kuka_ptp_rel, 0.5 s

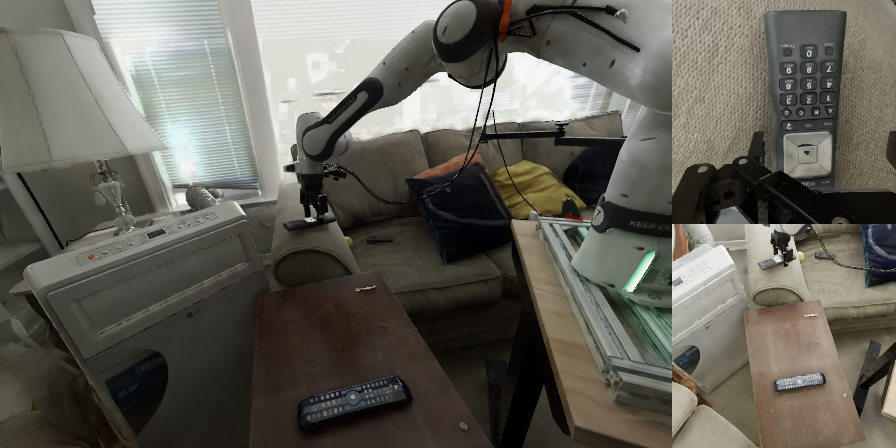R joints -30 63 25 -70 -21 130 -61, 731 -156 148, 3 9 -100, -84 54 2, 84. Camera 289 581 529, 40 -81 -42, -91 -40 -8

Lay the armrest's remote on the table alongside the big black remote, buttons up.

PTP_REL {A1 -0.14, A2 0.23, A3 0.31, A4 0.43, A5 -0.21, A6 -0.48, A7 0.05}
